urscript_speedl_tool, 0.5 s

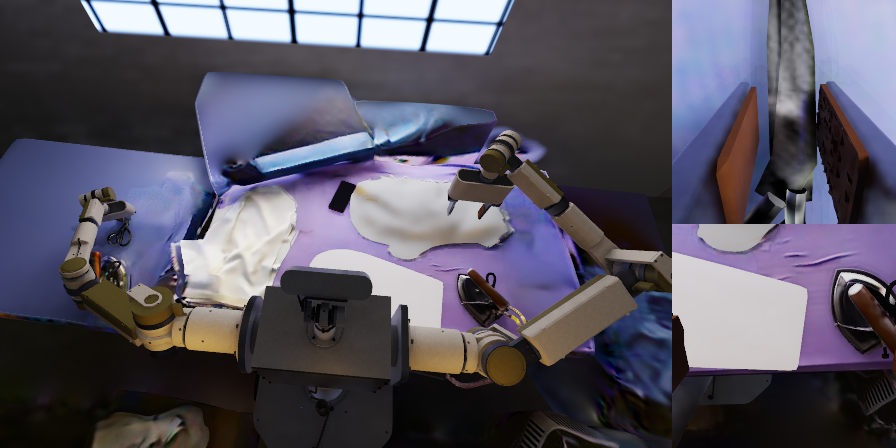R 406 916 562, -1 100 -2, 99 1 -12, 84. L -863 1329 767, -10 94 33, 96 0 29, 23. Camera 1323, 2 87 49, 100 -2 0

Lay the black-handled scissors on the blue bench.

speedl(in_tool([0.000, 0.000, 0.000, 0.00, 0.00, 0.00]), a=5) # right
rq_move(0) # right
speedl(in_tool([-0.003, 0.002, 0.009, 0.00, 0.00, 0.00]), a=5) # left
rq_move(255) # left
